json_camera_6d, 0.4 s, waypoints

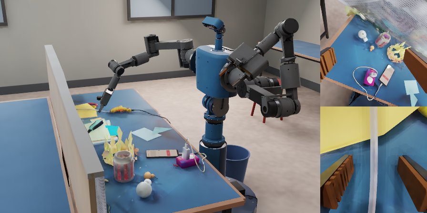R -385 18 2307, -47 82 32, 5 -34 94, 40. L 270 -110 1410, -75 66 -6, -59 -62 52, 68. Camera 828, 0 -94 -34
{"right": {"position": [-0.385, 0.018, 2.307], "rotation": [-0.883, -0.453, -0.123, 0.046, -0.344, 0.938], "gripper": 0.040}, "left": {"position": [0.270, -0.110, 1.410], "rotation": [-0.305, -0.419, -0.855, -0.591, -0.620, 0.515], "gripper": 0.068}}

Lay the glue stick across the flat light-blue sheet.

{"right": {"position": [-0.385, 0.018, 2.307], "rotation": [-0.883, -0.453, -0.123, 0.046, -0.344, 0.938], "gripper": 0.023}, "left": {"position": [0.270, -0.110, 1.410], "rotation": [-0.306, -0.419, -0.855, -0.592, -0.620, 0.515], "gripper": 0.068}}
